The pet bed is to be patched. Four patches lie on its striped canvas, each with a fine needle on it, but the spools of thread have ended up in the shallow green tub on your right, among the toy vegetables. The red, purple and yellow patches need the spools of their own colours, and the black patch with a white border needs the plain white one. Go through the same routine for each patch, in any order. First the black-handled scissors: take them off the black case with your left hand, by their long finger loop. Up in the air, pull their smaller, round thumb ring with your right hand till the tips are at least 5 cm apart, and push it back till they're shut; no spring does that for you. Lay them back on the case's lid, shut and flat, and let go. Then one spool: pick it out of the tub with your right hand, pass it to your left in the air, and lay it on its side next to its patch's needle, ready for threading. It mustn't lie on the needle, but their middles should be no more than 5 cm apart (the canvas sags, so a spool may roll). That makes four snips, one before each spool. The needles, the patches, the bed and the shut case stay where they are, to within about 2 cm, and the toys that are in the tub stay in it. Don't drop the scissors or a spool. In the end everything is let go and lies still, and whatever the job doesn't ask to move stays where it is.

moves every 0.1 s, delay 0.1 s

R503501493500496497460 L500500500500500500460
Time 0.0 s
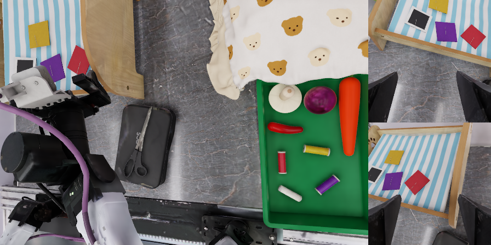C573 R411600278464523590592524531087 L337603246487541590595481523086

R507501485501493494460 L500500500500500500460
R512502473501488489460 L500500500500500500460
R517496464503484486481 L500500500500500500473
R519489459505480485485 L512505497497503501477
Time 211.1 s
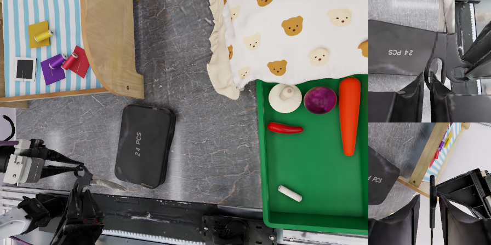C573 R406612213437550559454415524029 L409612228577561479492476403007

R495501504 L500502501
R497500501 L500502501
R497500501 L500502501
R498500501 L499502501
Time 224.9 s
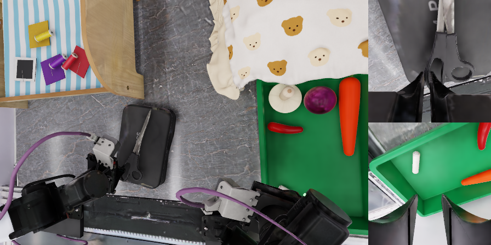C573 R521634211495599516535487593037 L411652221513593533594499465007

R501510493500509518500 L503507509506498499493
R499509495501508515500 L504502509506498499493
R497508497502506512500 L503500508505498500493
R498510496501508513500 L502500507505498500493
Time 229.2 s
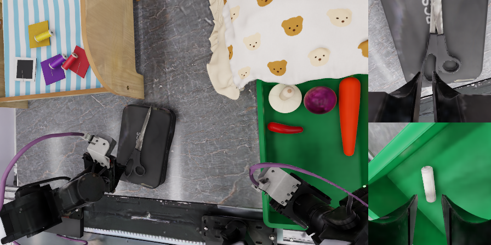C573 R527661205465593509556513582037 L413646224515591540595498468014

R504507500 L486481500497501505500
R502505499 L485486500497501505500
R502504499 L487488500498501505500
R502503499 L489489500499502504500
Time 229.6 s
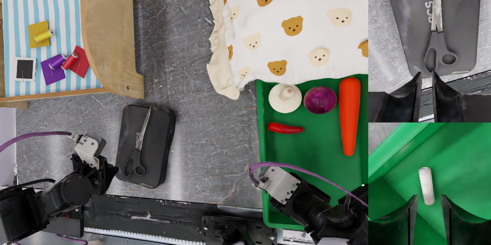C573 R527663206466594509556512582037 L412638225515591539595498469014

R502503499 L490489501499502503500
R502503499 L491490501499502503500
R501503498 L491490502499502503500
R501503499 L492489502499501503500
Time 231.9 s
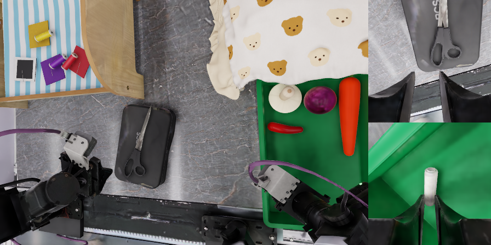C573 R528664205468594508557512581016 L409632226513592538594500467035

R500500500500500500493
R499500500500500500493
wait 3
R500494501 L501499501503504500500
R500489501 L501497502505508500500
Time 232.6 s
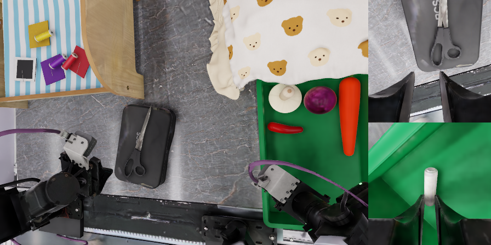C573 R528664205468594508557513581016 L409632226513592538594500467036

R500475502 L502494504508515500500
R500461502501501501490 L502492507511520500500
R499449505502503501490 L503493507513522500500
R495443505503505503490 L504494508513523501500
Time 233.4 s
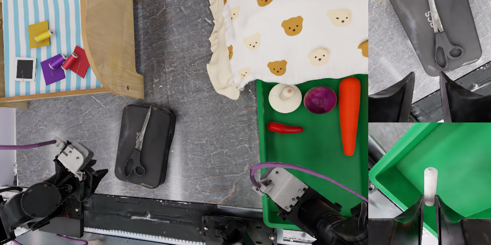C573 R528648207468594510560512580016 L410628227526586544583504444036

R460466510499510510490 L508494507512521500500
R456473511497509510490 L508494506512521499500
R453478512496508509490 L509494506511521499500
R452482513495508509490 L509494506511521499500
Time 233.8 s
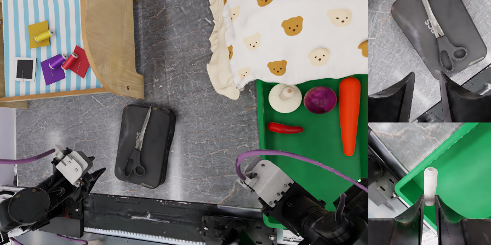C573 R516639211460591509562520576016 L410626229534581548571511430036

R452485514495509508490 L510494506511520499500
R451487514494509508490 L510494505510521499500
R463489511496508507490 L509496505508516499500
R464490512495508507490 L509495506508516498500
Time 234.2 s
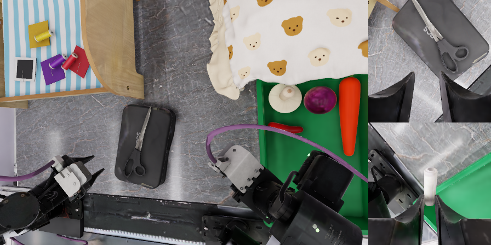C573 R504637214455589504561528574016 L411624229542577548560516422036

R462490514496508507490 L509496506509517498500
R456489517495507507490 L508496506510519498500
R464490517497506506490 L509496505508516498500
R465488519497508506490 L510494505509516498500
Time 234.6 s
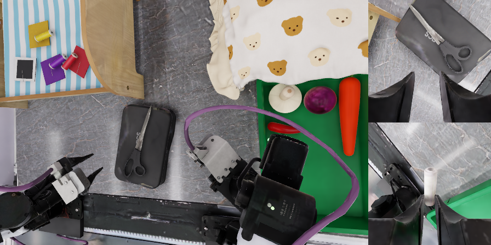C573 R492636216451587497561536571016 L411623230548574547549521416036

R464486522497508507490 L511494505509517498500
R457484525497507507490 L510495505510519498500
R464485522499506507490 L508495505508516498500
R463484522499507507490 L509494505508516497500
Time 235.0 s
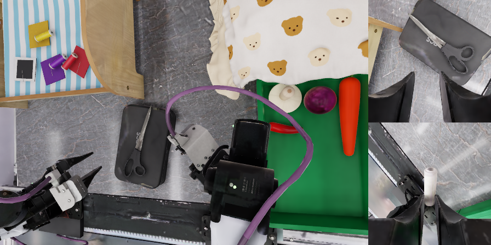C573 R480634219448585490560545566016 L412621231555571544537527411036

R461481522498507508490 L510494505509517497500
R455479525497506509490 L511494504510519497500
R462482522499504508490 L510495503508516498500
R462481521498505508490 L511494503509517497500
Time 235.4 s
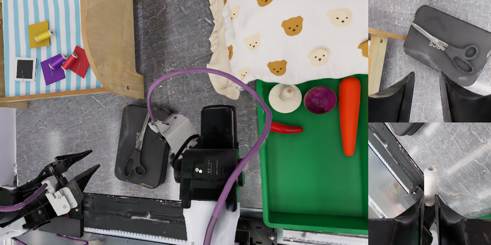C573 R469632223445582486560551562016 L412619232561568541526532409036

R460478521498505509490 L511493504509518497500
R453475523497505510490 L510493504510520497500
R461478520498504509490 L510493503509517497500
R461477519498505509490 L511494502509517497500
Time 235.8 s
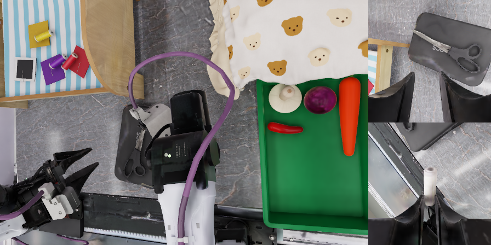C573 R461629226442580483560556558016 L413618233566565538517537408036

R460475519497505509490 L511494502509518497500
R453472521497504510490 L510494503510520497500
R461476518498503509490 L509495502509517497500
R461476517497503510490 L510494501509518497500
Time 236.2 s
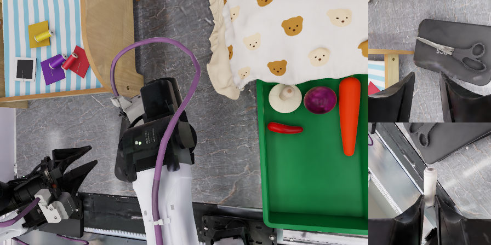C573 R449624230438576479558562552016 L414616234571562533504543410036

R460473518497504510490 L511493500510520496500
R456470519496503511490 L511492502510521496500
R465475515498502509490 L510493501509517496500
R468477513498502509490 L511493500509519496500
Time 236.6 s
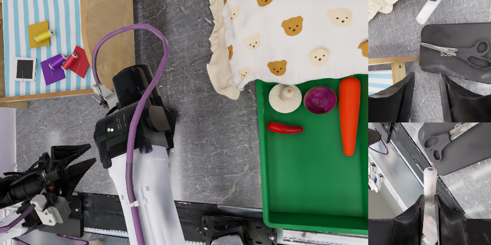C573 R439620234435572476557567548016 L414615235575560527493548413036

R472478512498503508490 L512492500510520496500
R471477513499502509490 L511491501510520496500
R476479510500501508490 L511492501509517497500
R484483508501501508490 L512491501510520497500
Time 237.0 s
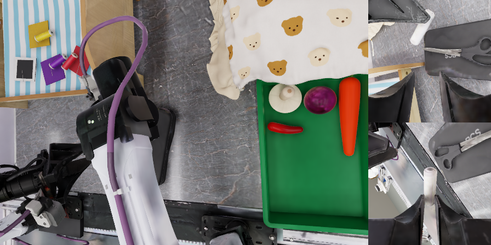C573 R432617236433569474556570544016 L415613236579557521482554418036

R490485507502501507490 L512489502512524497500
R492486507503500507490 L512486504513528497500
R492487507503500506490 L512485503514529496500
R493487508503500506490 L512487499511525496500
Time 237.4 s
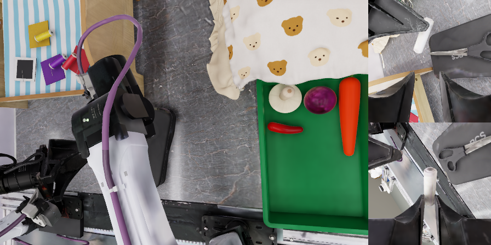C573 R430616236432568474555572542016 L416611238582555513470561427036

R494489507503500505490 L511489496510525496500
R496493504502500504490 L511490495510526497500
R498498502 L510490497508522497500
L509492497508521497500
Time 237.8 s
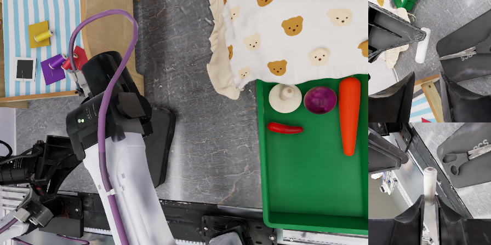C573 R429613238429566475552573544016 L417608238584554502458568440036

L508493495507520497500
L507494495505516497500
L507496496503512497500
L506498495501509497500
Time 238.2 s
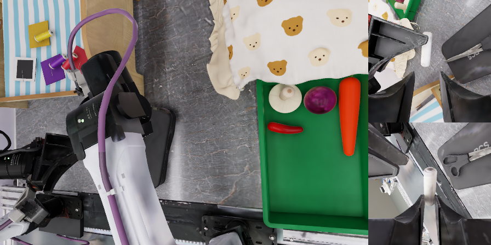C573 R428613238428565475551573544016 L418607239584554495451572451036

L506498496500507497500
L506497497499506497500
L506497498499505497500
L505498498499504497500
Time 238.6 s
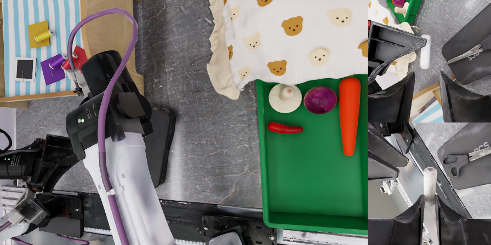C573 R428613238428565475551573544016 L418607238584553492450573454036

L503499498499502498500
L502498499
hold
hold
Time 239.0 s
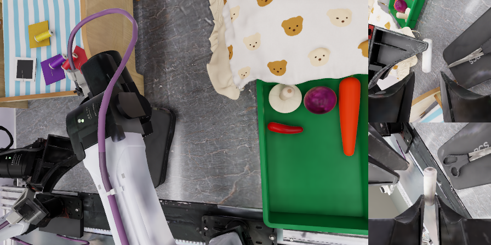C573 R428613238428565475551573544016 L419606237585551489450573454036

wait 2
L506504504501501500500
L510508506501502501500
L513511507
L511507505
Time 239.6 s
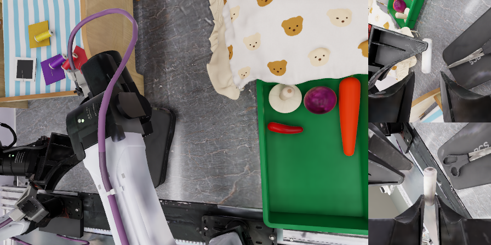C573 R428613238428565475551573544016 L420607238585552489449573454036

L509504503503502500500
L509502502504502500500
L510503502503503500500
L510505503503502500500
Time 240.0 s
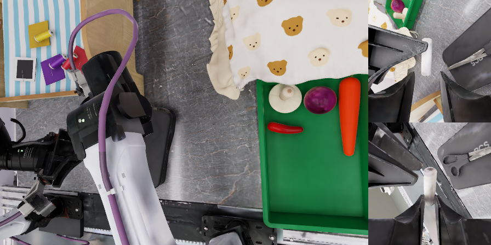C573 R428613238428565475551574544016 L422610240584552487448572454036

L510505504503502500500
L510504503503502500500
L508503502503502500500
L506501501503502500500
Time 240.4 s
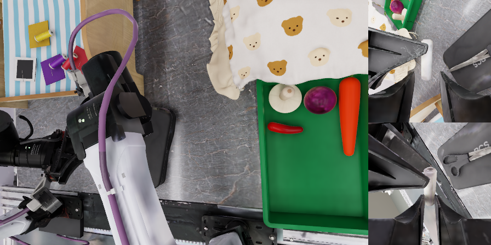C573 R428613238428565475551574544016 L424612241584553486447572455036

L504499500503501500500
L503498500
L503498499
L503498499
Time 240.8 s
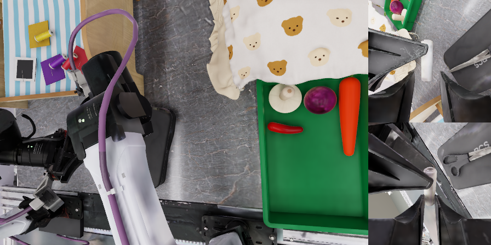C573 R428613238428565475551574544016 L425613241584553486447573456036

L502499500
L501499501
hold
hold
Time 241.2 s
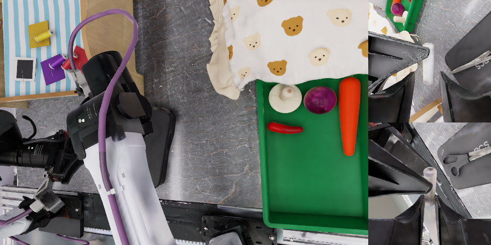C573 R428613238428565475551574544016 L426612240584552485447573458036

hold
L499500501500499501472
L500500500500500500472
L500500500500500500480
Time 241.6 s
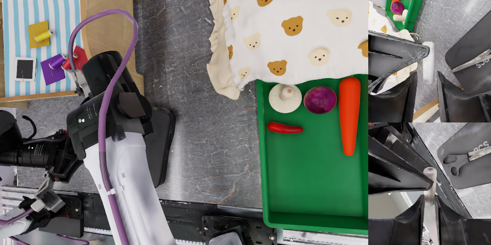C573 R428613238428565475552573544016 L425613241584553486446573458022

L501498500500500499493
L501498500500500499493
L501498500500500499493
L501498500
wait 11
R500499500500500500515
R500499500500500500515
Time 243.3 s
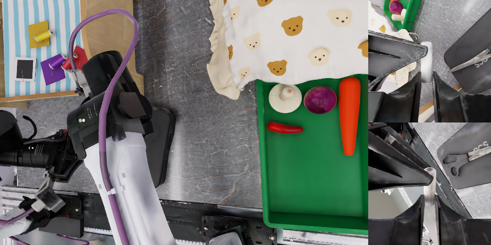C573 R428613238428565475552573544016 L425613241583554486446573457015

R500499500500500500513
L498502498
L497505495497501502490
L496506495497501503490
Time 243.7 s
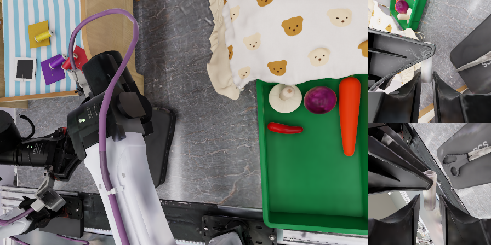C573 R428613238428565475552573544029 L427611242585551488449576460015

L496506495497500503490
L496505496498500503490
L497503497
R507494503501502502500 L498502498
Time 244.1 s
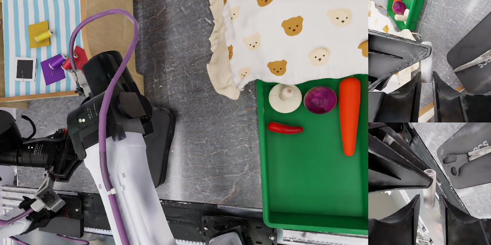C573 R428613238428565475552573544029 L426612241584553487447574458015

R515489506502503503500
R526485506504508507500 L489497507500499500490
R534481505506511512500 L479494513
R535481500508512515500 L466493519497495501490
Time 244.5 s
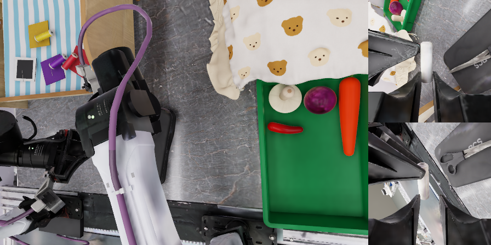C573 R434613240427565479554574541029 L425613241583554486446572457015

R531482498510512517500 L458493522495493501490
R520488500509509516500 L464496515495494502490
R515492502508507515500 L464500510492492503490
R512493505508506514500 L463503508489489503490
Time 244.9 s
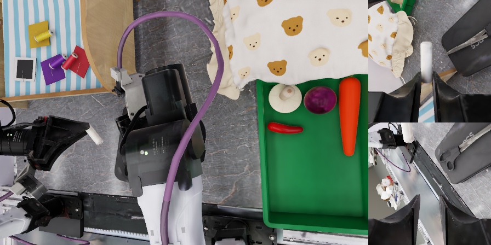C573 R445608238418557495552577537029 L414610249583555492449570450015

R509494505507504512500 L466504507490489503490
R505494504507502509500 L461503509489487503490
R500494503506499507500 L460503509487485503490
R497496502505498505500 L465502508488486503490
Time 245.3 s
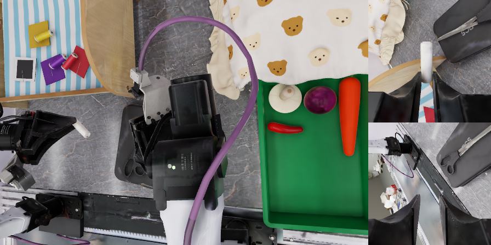C573 R448607238414551502549580536029 L403612252582558496453563439015

R498498502504498504500 L462504509487485503490
R498499503504499504500 L461505509486484504490
R498499502504499504500 L465506508487486504490
R498499502503499503500 L461508510485484505490
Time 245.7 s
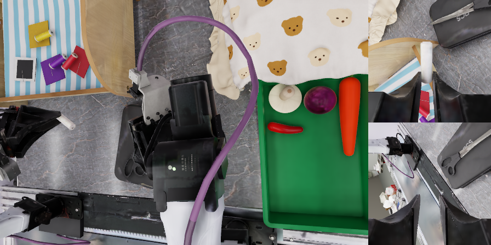C573 R448607238413550502547580537029 L392611256580560503461556427015

R499497502503499502500 L460513510483483506490
R500497502 L463515510484484506490
R500498501 L458517511483483507490
L457517511483482507490
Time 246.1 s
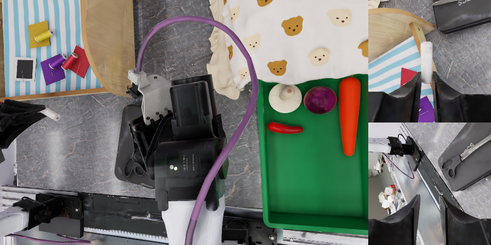C573 R448607239412548503545580540029 L382611260578562508471547417015

L461515510484484506490
L458517510483483507490
L456517509482483507490
L461515508484484506490
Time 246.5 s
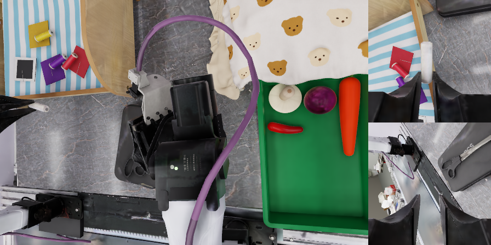C573 R448607239412548503545580540029 L371613265573567513483536408015

L457516508483483506490
L456516507482482507490
L461515507484484506490
L457516508483483506490
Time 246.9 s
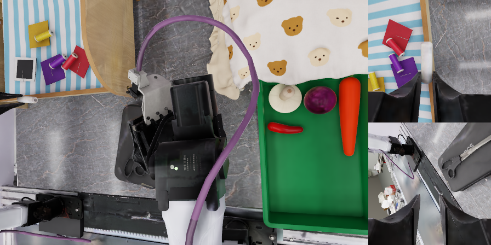C573 R448607239412548503545580540029 L360614270568571516496526404015

L456517506482482506490
L460515505483484506490
L462517506484485506490
L468518504485488505490
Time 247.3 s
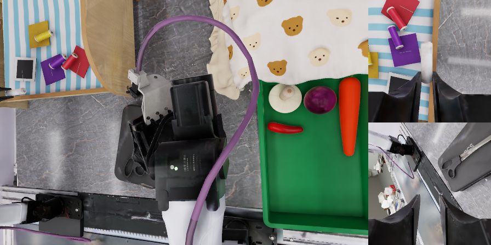C573 R448607239412548503545580540029 L349616275562576519510516402015

L471518505486489504490
L472518504488490504490
L479515500490493503490
L483514500491495502490
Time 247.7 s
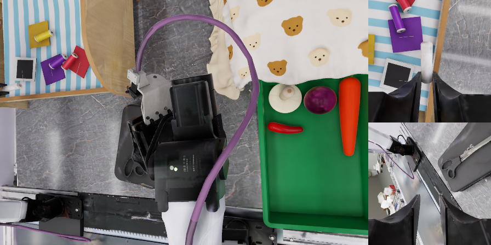C573 R448607239412548503545580541029 L342618278559579518518509402015

L486513501492496502490
L486514502493496502490
L486516501493496502490
L486515501493496502490
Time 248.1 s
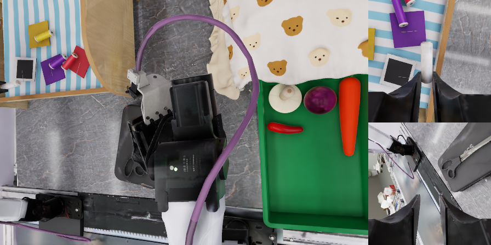C573 R448607239412548503545580541029 L340619280558580517520507402015

L486514502494496502490
L486514502494496502490
L488513499494496502490
L490512499494497502490
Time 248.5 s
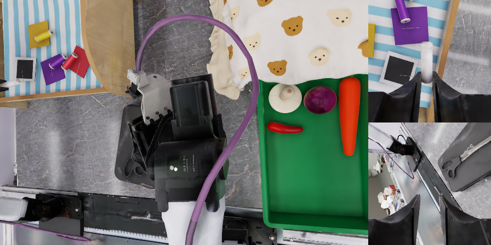C573 R448607239412548503545580541029 L338621282557580517521506402015

L491510498495497501490
L492510497495498501490
L492511496495498501490
L492511496495498501490
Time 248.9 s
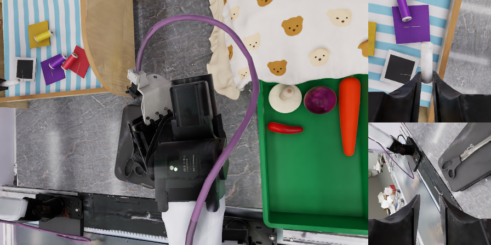C573 R448607239412548503545580540029 L338621282557580517522506403015

L493510497495498501490
L495508497496498501490
L498504497
L500500498
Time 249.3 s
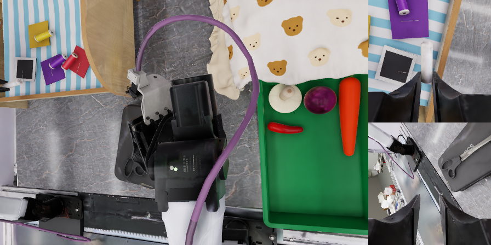C573 R448607239412548503545580540029 L336624282556582515524502403015

hold
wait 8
L498505509503503501490
L495511518506505502490
L492519528508507502490
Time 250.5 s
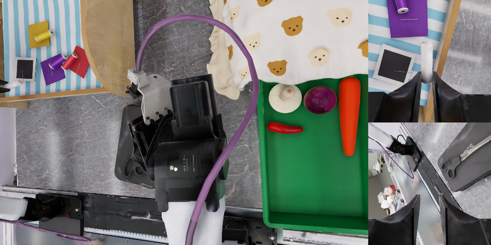C573 R448607239412548503545580540029 L335624281555582515524501403015

L490525534509508503490
L491524532508507502490
L492520530508506502490
L493514526508505502490
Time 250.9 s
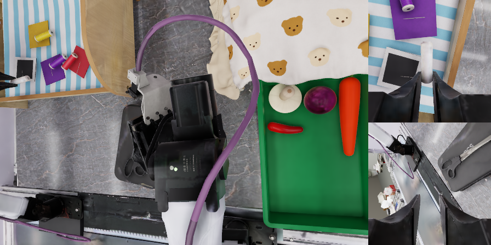C573 R448607239412548503545580540029 L334631286556582514520503402015

L493512524508505502490
L494514520505504501490
L495514517504503501490
L495513514503503500490
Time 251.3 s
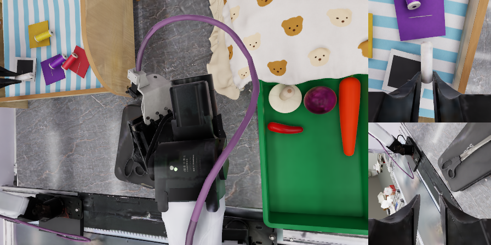C573 R448607239412548503545580540029 L334635289556582514517505402015

L496510513503502500490
L496510512502502500490
L496512511
L496511511502502500490
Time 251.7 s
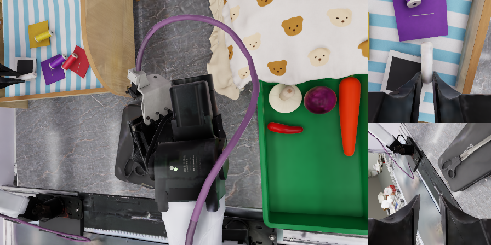C573 R448607239412548503545580540029 L333637290556582513517504401015

L496508511
L497506510
L497505510502502500490
L497503510503502500490
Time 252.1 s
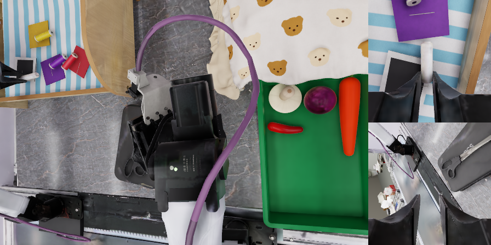C573 R448607239412548503545580540029 L333639290556582512517503401015

L497503510503502501490
L498503507
L498501505
L498500504
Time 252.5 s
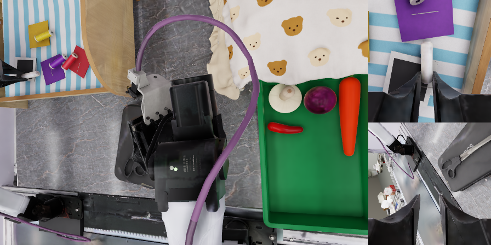C573 R448607239412548503545580540029 L333640292556582512515504401015

L499499502
hold
hold
hold
